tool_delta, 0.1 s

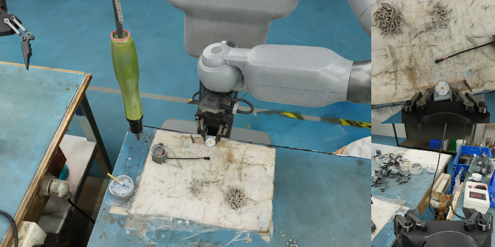R -384 491 511, 18 57 -80, -97 -1 -23, 89. L 71 764 517, 0 100 0, -94 0 33, 31. Camera 782, 0 80 60, 100 0 0

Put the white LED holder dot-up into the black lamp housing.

L498501499500500501485
